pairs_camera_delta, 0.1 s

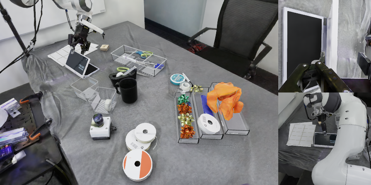R -359 -222 1021, -17 99 -1, -54 -10 -84, 62. Camera 611, -6 -73 -68

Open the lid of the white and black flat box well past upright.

position x=+12 y=+0 z=+10 rotation rx=-3.5 ry=+0.6 rz=-5.9
